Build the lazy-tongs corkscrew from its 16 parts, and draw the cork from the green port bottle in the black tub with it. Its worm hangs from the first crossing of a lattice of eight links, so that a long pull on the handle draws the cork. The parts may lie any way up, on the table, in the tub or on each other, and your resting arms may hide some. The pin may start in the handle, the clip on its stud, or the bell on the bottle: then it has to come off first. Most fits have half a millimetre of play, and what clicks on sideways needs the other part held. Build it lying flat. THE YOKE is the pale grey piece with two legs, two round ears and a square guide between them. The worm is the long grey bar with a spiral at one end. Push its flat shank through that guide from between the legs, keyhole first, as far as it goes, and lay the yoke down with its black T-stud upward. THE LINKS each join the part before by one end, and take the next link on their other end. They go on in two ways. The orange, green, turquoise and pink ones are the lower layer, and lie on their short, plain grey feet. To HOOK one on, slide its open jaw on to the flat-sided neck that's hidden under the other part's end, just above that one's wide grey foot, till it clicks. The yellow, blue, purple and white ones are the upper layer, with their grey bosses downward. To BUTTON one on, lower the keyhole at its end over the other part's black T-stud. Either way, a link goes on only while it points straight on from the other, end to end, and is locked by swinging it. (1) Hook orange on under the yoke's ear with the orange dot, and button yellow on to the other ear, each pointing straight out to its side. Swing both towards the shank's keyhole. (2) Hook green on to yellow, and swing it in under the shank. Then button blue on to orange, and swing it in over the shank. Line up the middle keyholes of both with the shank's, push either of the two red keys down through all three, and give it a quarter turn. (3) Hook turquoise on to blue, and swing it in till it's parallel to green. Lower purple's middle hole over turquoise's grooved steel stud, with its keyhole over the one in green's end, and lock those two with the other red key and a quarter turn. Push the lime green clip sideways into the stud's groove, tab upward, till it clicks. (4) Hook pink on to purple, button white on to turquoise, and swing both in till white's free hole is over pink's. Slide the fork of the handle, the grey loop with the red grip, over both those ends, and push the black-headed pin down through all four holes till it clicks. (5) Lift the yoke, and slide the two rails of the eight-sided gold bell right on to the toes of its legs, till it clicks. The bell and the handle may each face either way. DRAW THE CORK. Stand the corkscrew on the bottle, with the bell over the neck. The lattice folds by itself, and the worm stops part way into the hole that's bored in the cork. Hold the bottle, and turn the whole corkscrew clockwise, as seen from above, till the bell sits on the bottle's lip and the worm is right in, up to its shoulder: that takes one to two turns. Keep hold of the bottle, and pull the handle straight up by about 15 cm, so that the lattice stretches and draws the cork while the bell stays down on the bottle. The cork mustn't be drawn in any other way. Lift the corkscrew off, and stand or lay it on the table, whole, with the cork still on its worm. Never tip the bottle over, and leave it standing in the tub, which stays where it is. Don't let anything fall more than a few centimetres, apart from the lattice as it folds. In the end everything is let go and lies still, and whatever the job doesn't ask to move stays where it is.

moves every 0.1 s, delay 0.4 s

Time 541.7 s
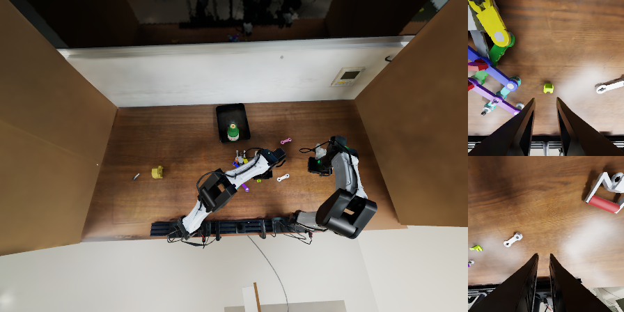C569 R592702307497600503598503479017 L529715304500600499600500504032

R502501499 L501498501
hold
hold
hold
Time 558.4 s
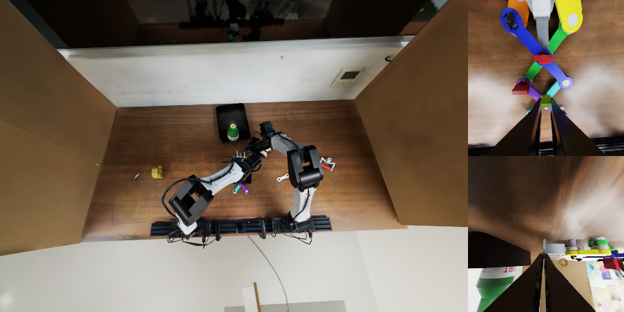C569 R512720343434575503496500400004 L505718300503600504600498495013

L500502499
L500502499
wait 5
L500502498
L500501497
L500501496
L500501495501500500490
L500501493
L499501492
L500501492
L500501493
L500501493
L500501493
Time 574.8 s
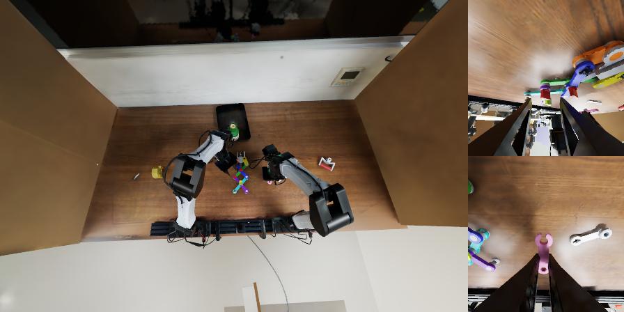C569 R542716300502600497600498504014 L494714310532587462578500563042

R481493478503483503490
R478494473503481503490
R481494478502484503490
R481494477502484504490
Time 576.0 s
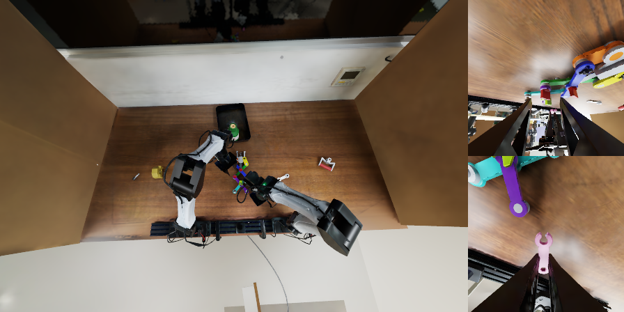C569 R528718276502600500583499555014 L494714310532587462578500563042

R494505500
R494505500
R494505500
R495505500
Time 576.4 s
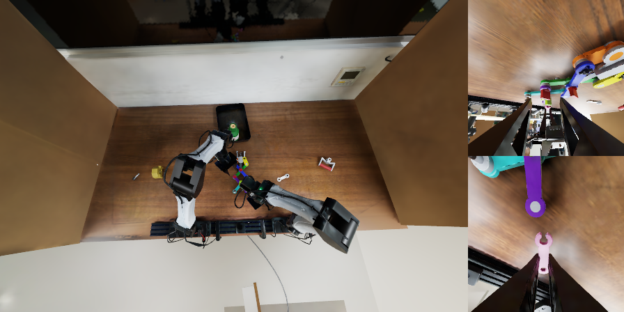C569 R525721274501600500579499561014 L494714310532587462578500563042

R496503500
R496500500
R496498499
R496497499
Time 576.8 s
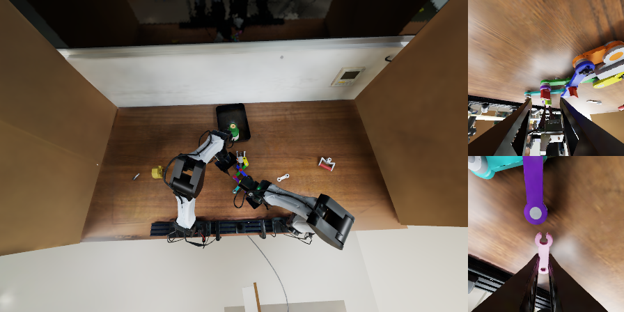C569 R524724274501600500579499562014 L494714310532587462578500563042

R496497499
R496497499
R496497499
R496497500
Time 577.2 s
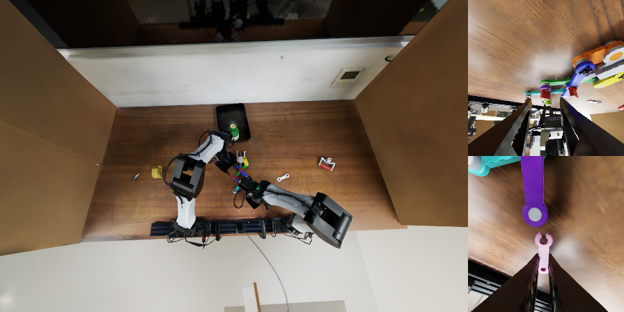C569 R524725274501600500578499562014 L494714310532587462578500563042

R496497500
R496497500
R496497501
R497497501
R497497501
R497497501
R497498501
R498498501
R498498501
R498498501
R498499501
R498499501
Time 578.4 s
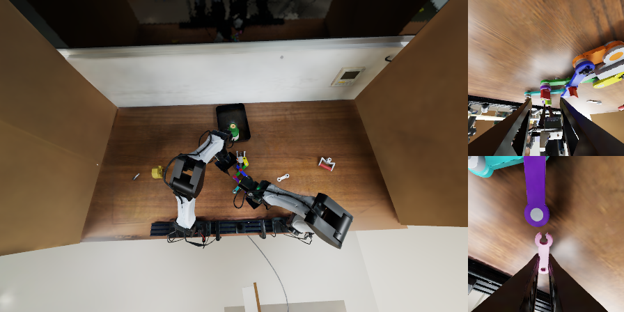C569 R523725274500600500578500562014 L494714310532587462578500563042

R499499501
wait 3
R498500500 L502505498
R497501500 L503509496
R496502500 L504513492
R497503501 L505513490
R499504501 L504509491
R499505501 L504508492
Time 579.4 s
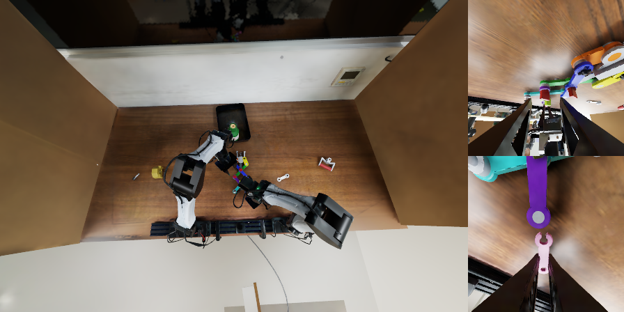C569 R523724275500600500578500562014 L494715310532587462578499563042

R499506500 L504508493498500500500
R499506500 L505509493
R499506500 L504507494
R499505500 L504508493
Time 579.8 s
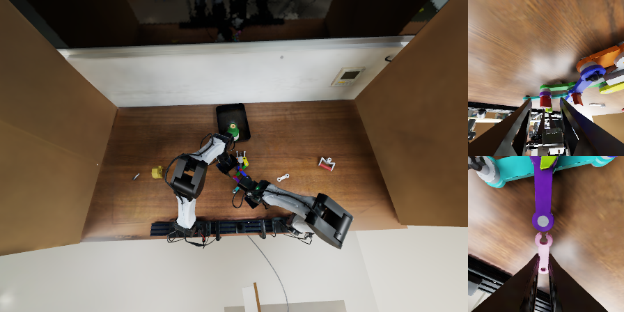C569 R521724275499600501578500563014 L495718309532587463578498562042

R500505500 L504510493497499500500
R500505500 L504509493497499500500
R501505500 L503508493497499500500
R501504500 L503508494497499500500
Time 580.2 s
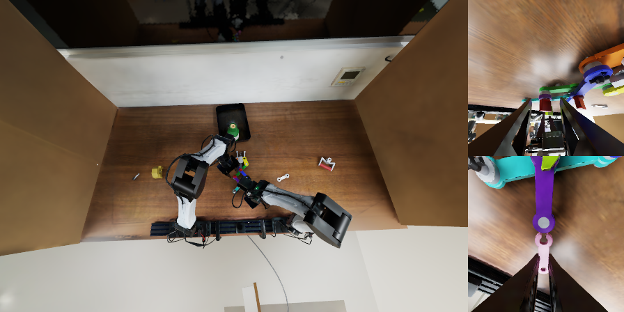C569 R521724275499600501578500563014 L496720308531587463579498562042

R500502500 L503507494497498500500
L503506494497498500500
L502505494496499501500
L502504495496499500500
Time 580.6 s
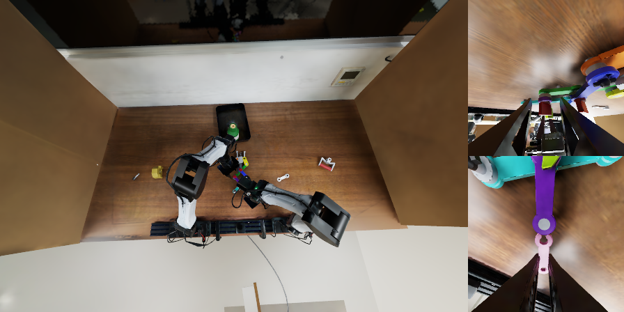C569 R521725275500600500578500563014 L496721307531588463579497561042

L503504496497499500500
L503504496
L502504497
L501503498
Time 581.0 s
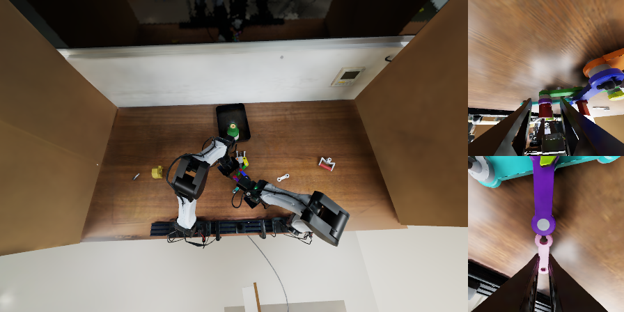C569 R521725275500600500578500562014 L497722307532588463579497562042

hold
hold
L500499500500500500460
L500500500500500500460
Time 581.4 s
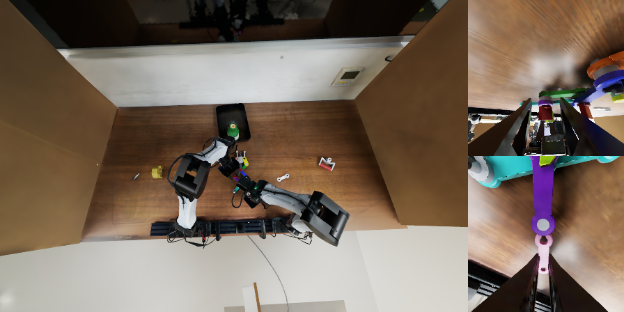C569 R521726275500600500578500562014 L497722306532587462578499562042

L500500500500500500480
L500500500500500500479
L500500500500500500479
hold
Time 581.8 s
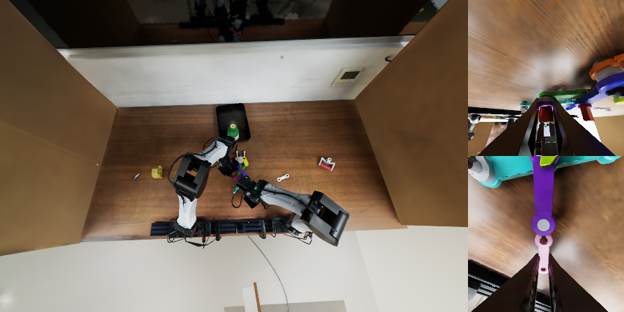C569 R521725275500600500578500562014 L497723306532587461578499563021

R500500501
R500501502501500499490
R500501503
R500500504
R499500504
R499500504
R500500505
R500500505
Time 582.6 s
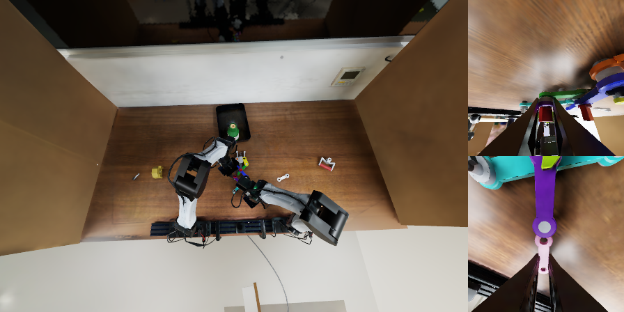C569 R520726275500600500578500562014 L497723306532587461578499563021

R500500505
R500500505
R500500506
R499500507
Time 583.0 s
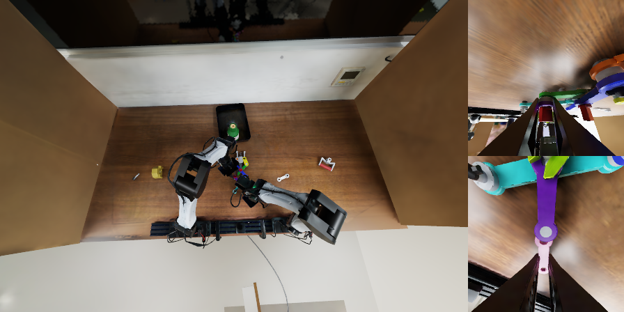C569 R519726276500600500578500562014 L497723306532587461578499563021

R498500507
R497500509
R496500510
R495500512
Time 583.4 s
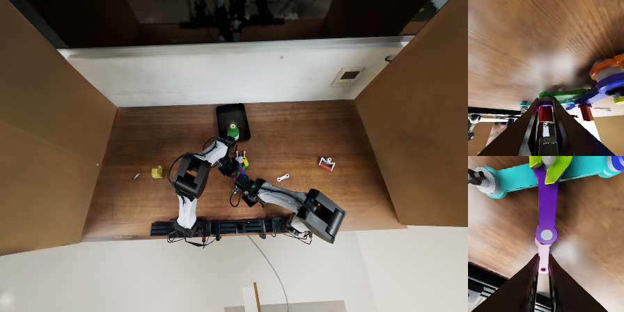C569 R519726276500600500578500562014 L497723306532587461578499563021

R494500513
R493500514
R493500514503500502490
R493500514503500502490
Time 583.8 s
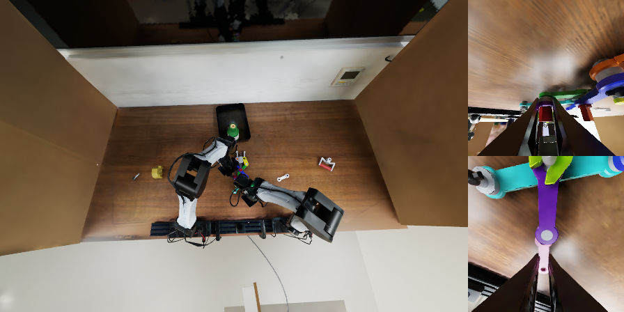C569 R519725276502600498578499562014 L497723306532587461578499563021

R494500514504500502490
R493500514504500502490
R494500514504500502490
R494500514504500502490
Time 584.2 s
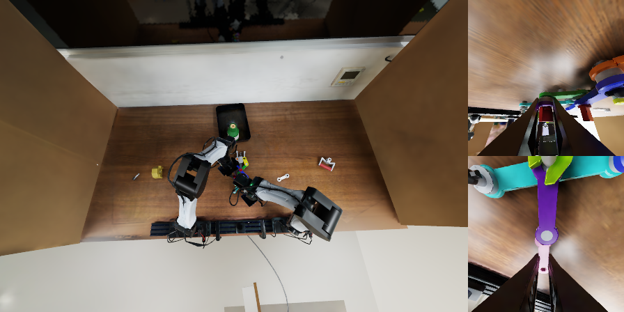C569 R519725277503600497578500562014 L497723306532587462578499563021

R493500514504500502490
R494500514504500502490
R493500514504500502490
R494500514504500502490
R494500514504500502490
R493500514504500503490
R494500514504500503490
R497500511503500502490
R499500509503501501490
R501500507503500501490
R502500505503500501490
R503500506503499501490
R503500507503499501490
R502500509503499501490
R501500510503499501490
R499500512503500501490
R498500513503501501490
R496500514504502501490
R494500516504503501490
R494500517504502501490
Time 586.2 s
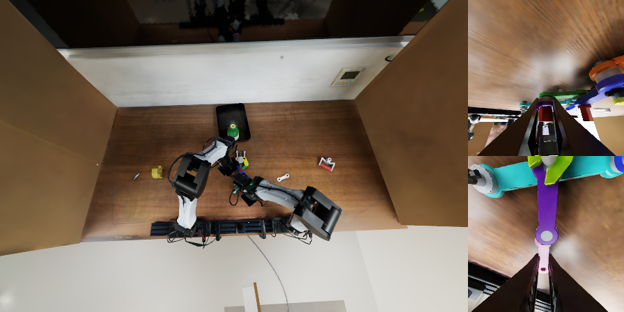C569 R519725277503600496578500562014 L497723306532587462578499563021

R493500517504501501490
R492500516504500502490
R491500515505500502490
R492500515505500502490
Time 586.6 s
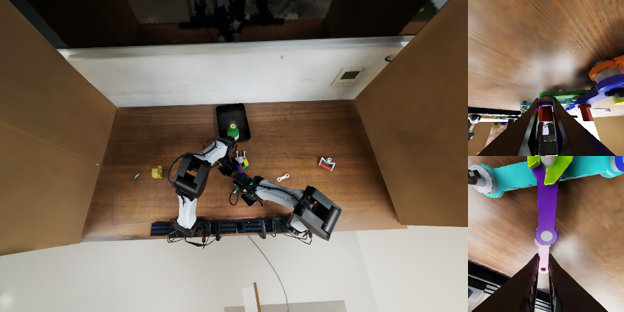C569 R519725277503600496578500562014 L497723306532587462578499563021

R492500515505500502490
R492500515505500502490
R492500515505500502490
R492500515505500502490
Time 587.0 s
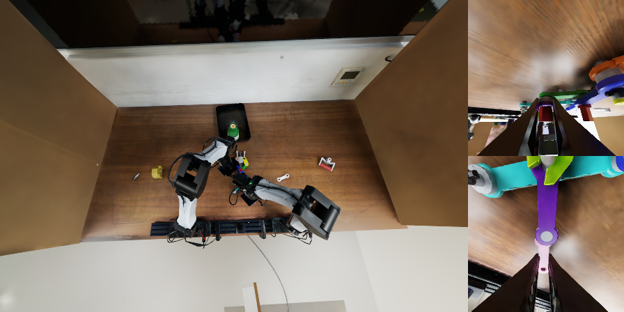C569 R519725277504600495578500562014 L497723306532587462578499563021

R492500515505500502490
R492500515505500502490
R492500515505500502490
R492500515505500502490
R492500515505500503490
R492500515505500502490
R492500515505500502490
R492500515505500502490
R494500512505500502490
R497500509504500501490
R500500506504500501490
R502500504504500501490
R505500502504501501490
R507501500504501501490
R508501499504501501490
R508500499503501500490
R508500500503501500490
R507500502503501500490 L498500501
R506500504503501500490 L498500501
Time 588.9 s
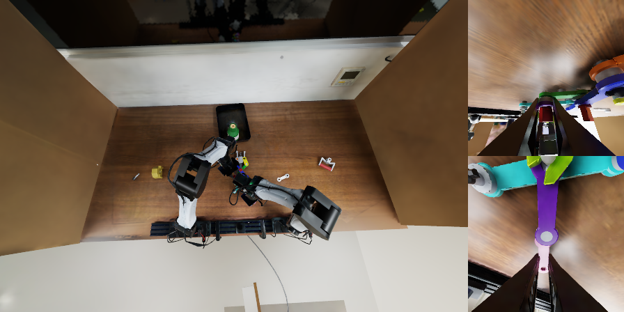C569 R519725276503600496578500562014 L497723306532587462578499563021

R504500505 L498500501
R504500506 L498500501
R503500506 L498500501
R503500507 L498500501
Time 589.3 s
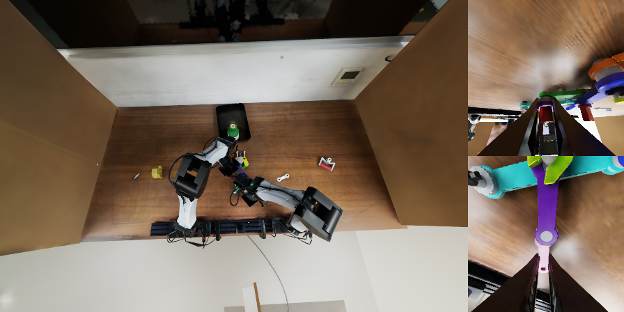C569 R519726276502600496579501562013 L497723306532587461578499562021

R502500506 L498500501
R502500506
R502500506
R502500506
R502500506
R503500505
R503500504
R503500504
R503500502
R502500499
R502500499
R502500499
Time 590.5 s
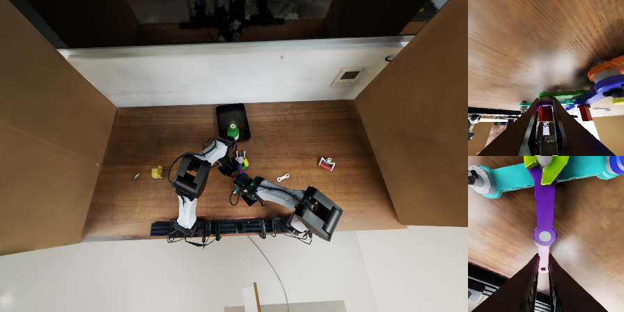C569 R519726277502600498579500561014 L497723306532587462578499563021

R502500499
R502500499
hold
hold
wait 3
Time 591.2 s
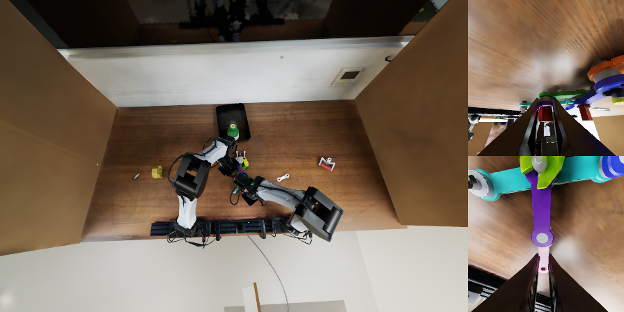C569 R519726278502600499579499562013 L497723306532587462578499563021

R499500500
R498500501499500499490
R497500503
R496500504
R495500506
R493500507
R492500508
R491500509
R491500510
R490500511
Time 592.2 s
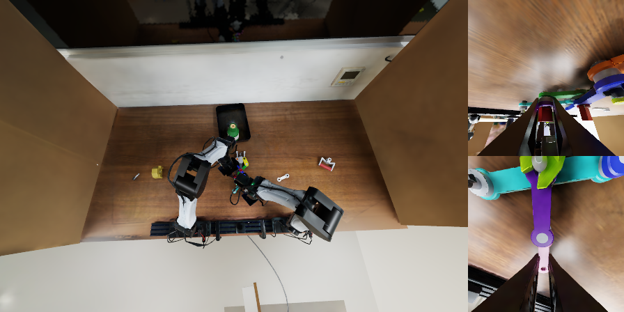C569 R520726278502600499578499562013 L497723306532587462578499563021

R490500510
R490500510
R490500510
R490500510
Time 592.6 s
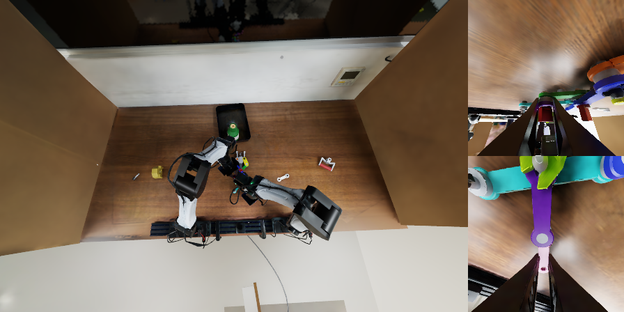C569 R520726278503600497578499563013 L497723306532587462578499563021

R490500510
R490500510
R490500510
R490500510
R490500510
R490500510
R490500510
R490500510
R490500510
R491500507502501500490
R492500503
R492500502
R492500501501503500490
R492500501501504500490
R491500501501504500490
R492500503501502500490
R493500505501500500490
R493500507501498500490
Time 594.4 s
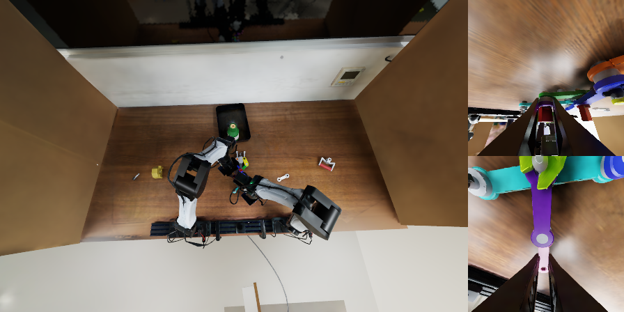C569 R519726278504600497578499562013 L497723306532587462578499563021

R492500508
R491500509
R490499510501500500490
R489499511
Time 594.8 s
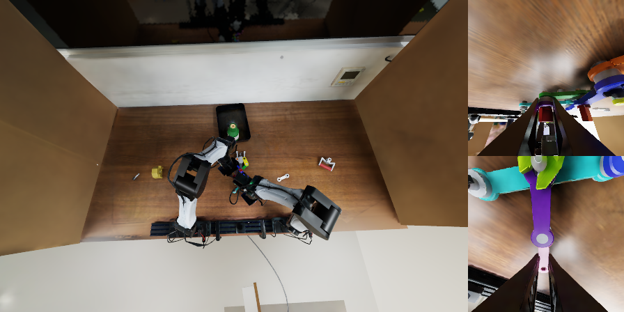C569 R519726278504600497579498561013 L497723306532587462578499563021

R489499511
R489500511
R489500511
R489500511
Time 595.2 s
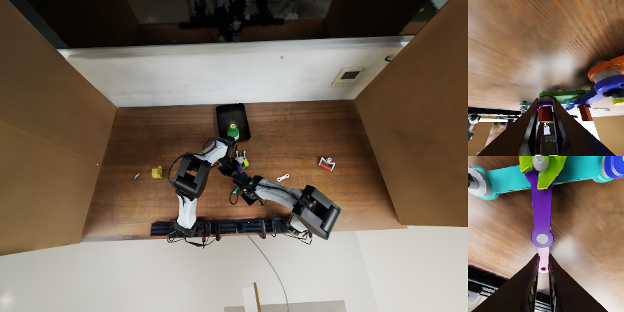C569 R519726278505600497578498562013 L497723306532587462578499563021

R489500511
R489500511
R489500511
R489500511
R489500511
R489500511
R489500511
R489500511
R489500511
R489500511
R490498509
R490496508
R490495508
R490494507
R490494508
R490493509
R490494509
R489495510
R489497510
R489497510
R489498510
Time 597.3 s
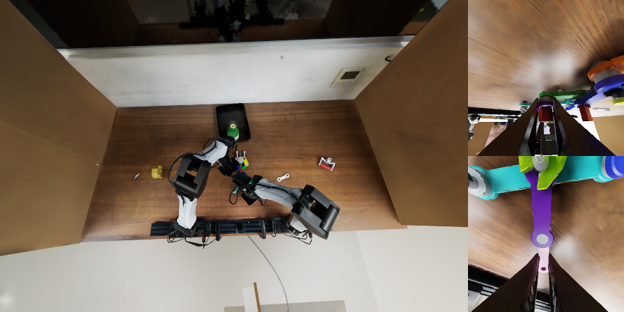C569 R520725278506600497578498562013 L497723306532587462578499563021

R489499510
R489499510
R489498510
R489498510
R489498510
R490498510
R490498510
R490498510
R490498510
R490498510502501502490
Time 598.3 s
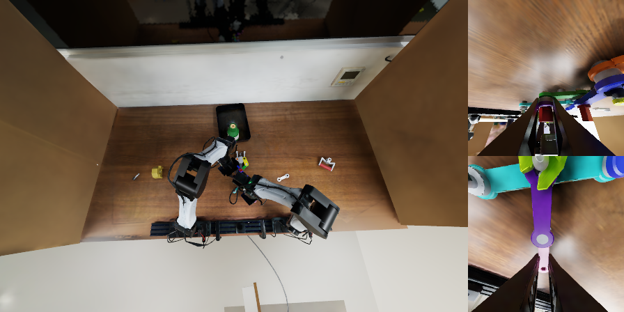C569 R520725278506600496578498562013 L497723306532587462578499563021

R490498510
R490499510
R490498510
R490498510
R492498506
R494498503
R495498502
R496498500
R498498497
R498498498
R498498498
R498498499
R498498500
R498498501
R497497502
R496497503
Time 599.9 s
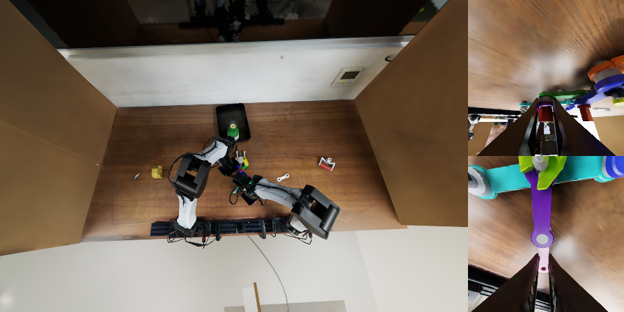C569 R520726278506600497578498562013 L497723306532587462578499563021

R495497502
R495497502
R495497502
R495497502
R495497502
R495497503
R496497503
R496497503
R496497503
R496497503
R497497503
R497497503
R497497503
R495498504502500502490
R494499504503500502490
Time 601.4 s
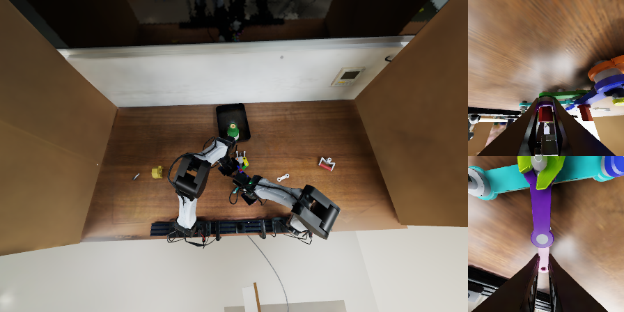C569 R519725278506600497579498561013 L497723306532587462578499563021

R493499505505500503490
R492499507505499504490
R495500505504499503490
R498501501503499502490
R499501502503499502490 L501500501
R499501501503499502490 L501500501
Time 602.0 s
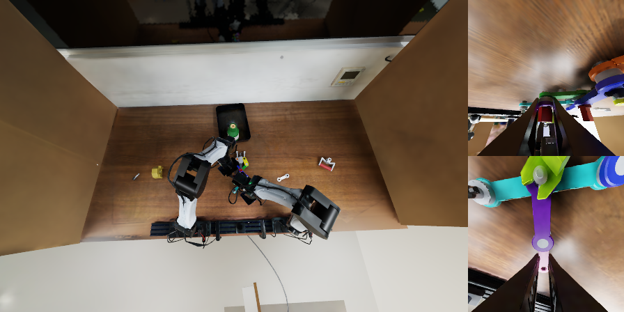C569 R518725279503600500579497561013 L497723306532587461578499563021

R500501501502499502490 L502500501
R500501500502499502490 L502499501
R500501500502499502490 L503499500
R500501500502499502490 L503499500
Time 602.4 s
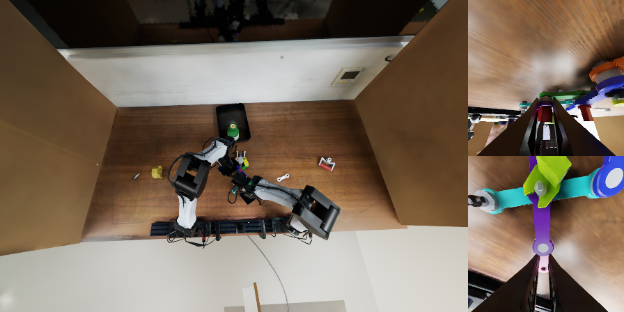C569 R517725280502600502580497561013 L497723306532587461578499563021

L503499500
L503499500
L503499500
L503499500
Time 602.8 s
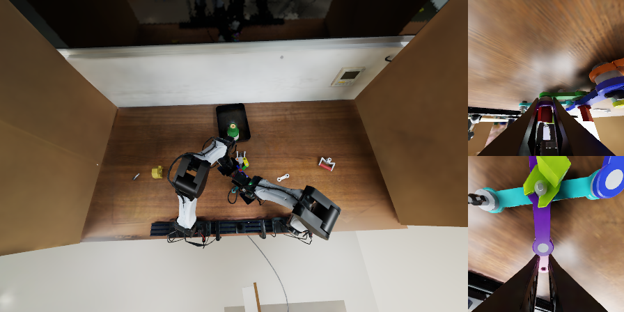C569 R517725280501600502580498561013 L496723306532587461578500563021

L503499500
L503499500
L503499500
L503499500
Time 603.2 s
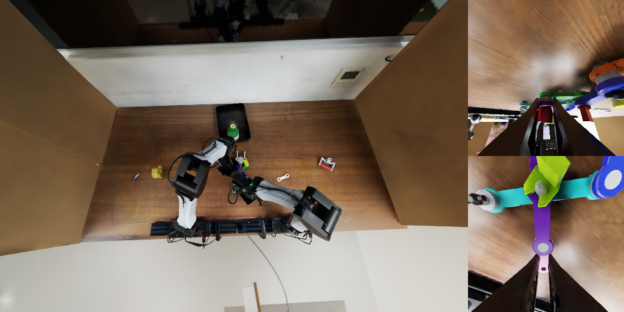C569 R517726280500600503580498561013 L496723306532587461578500563021

L503499500
R501500500497500497490 L503499500
R501501500494501494490 L503499500
R499501499494507495490 L503499500
R495502497495514497490 L502500501
R494503497495521498490 L502500501
R493503497495525498490 L502500501
R493503497495527498490 L502500501
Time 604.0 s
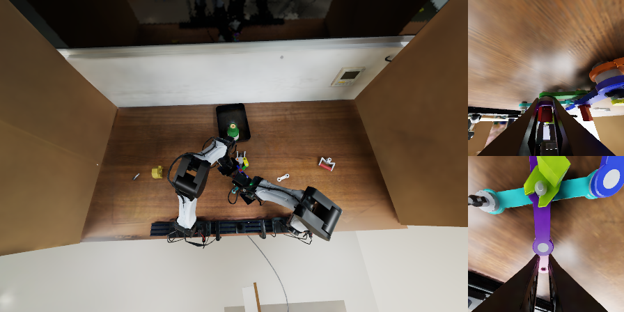C569 R517725280502600503579497561013 L497723306532586461578499563021

R493502497496528499490 L502499501
R492502497496529499490 L502499501
R492502498496529499490 L502499501
R492502499496530499490 L502499501
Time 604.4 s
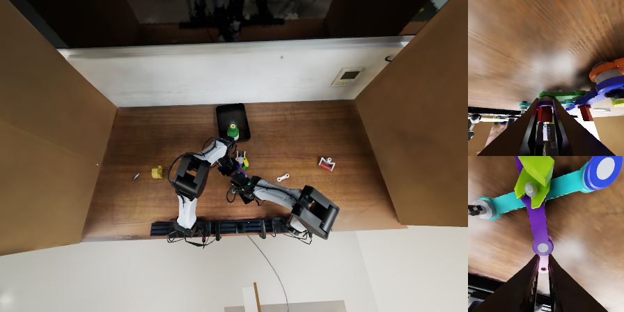C569 R516725279503600501588497548013 L497723306532587461578500563021

R492502500496530498490
R491502500496529498490
R491502500496529498490
R491503501496529499490
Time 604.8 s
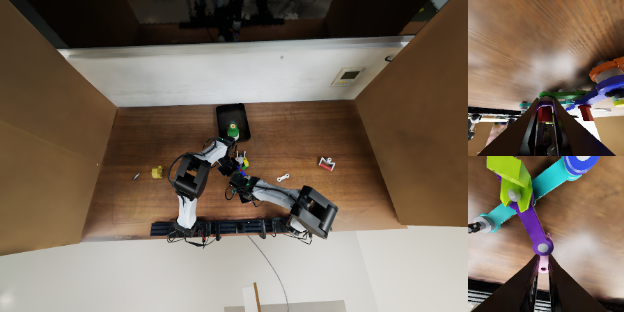C569 R514725279502600500597498525013 L497723306532587461578500563021

R492503501496528499490
R492503501496528499490
R491503502496528498490
R491503503496528498490
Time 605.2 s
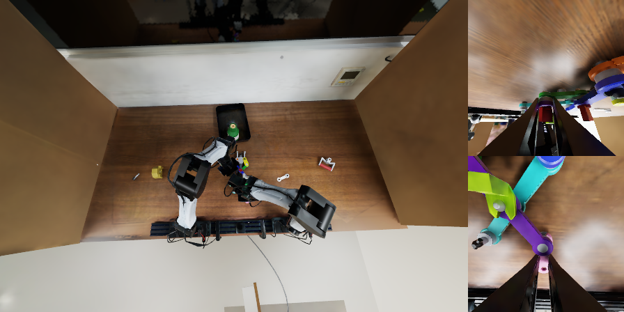C569 R513725279501600499600499499013 L497723306531587462578499562021

R492503503496528498490
R493503504497528499490
R493503504497528499490
R493503505497528498490
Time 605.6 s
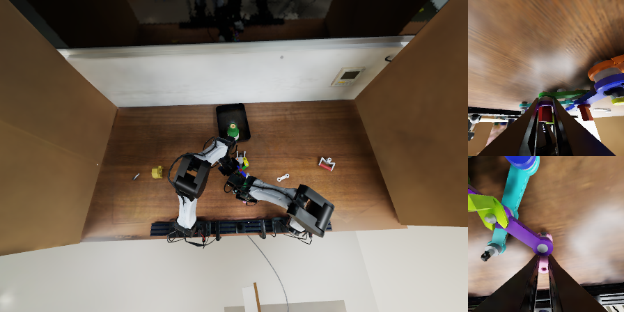C569 R511725279500600497597499474013 L497723306531587462578499562021

R493504505497528498490
R494504504497521498490
R496504503497514498490
R497504502497509498490
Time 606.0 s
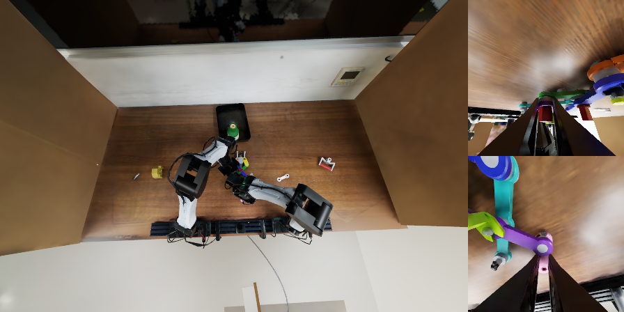C569 R509725280499600497587499451013 L497723306532587462578499563021

R497504502497506498490
R497504501497504498490
R497504501497503498490
R498503501497501498490
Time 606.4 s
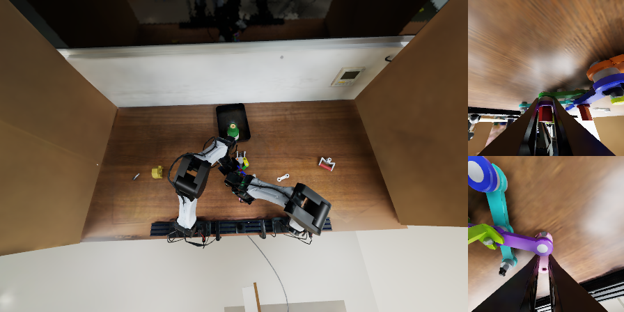C569 R508725280499600497577499436013 L497723306532587462578499563021

R499502500
R500502499
hold
hold
